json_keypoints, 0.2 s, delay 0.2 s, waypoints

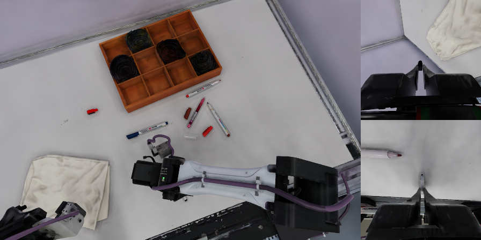R 139 7 15, -1 0 -100, 14 -99 0, 8. L 218 351 224, 76 7 -65, -63 -13 -76, 11. Camera 152 4 755, 26 -9 -96, -34 -94 0
{"right": {"points": [140.5, 6.8, 134.8, 137.0, 20.4, 14.8, 140.8, -7.2, 14.8]}, "left": {"points": [127.1, 342.7, 301.5, 208.4, 348.6, 212.0, 228.4, 352.7, 236.0]}}

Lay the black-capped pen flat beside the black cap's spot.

{"right": {"points": [142.2, 8.0, 175.5, 139.2, 17.9, 55.6, 141.9, -1.9, 55.5]}, "left": {"points": [124.7, 314.9, 278.2, 209.1, 315.6, 192.3, 222.1, 317.3, 207.4]}}
